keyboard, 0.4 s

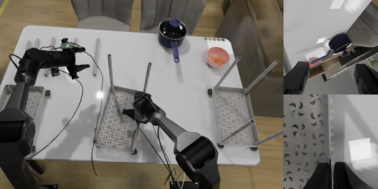R 61 860 342, 2 99 12, 98 0 -19, 2. L -186 691 537, 59 60 54, -28 -47 83, 50. Camera 919, 7 88 48, 100 -8 0

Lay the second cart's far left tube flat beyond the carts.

R> x2 L> d27 r19 s18 k7 q3 l8
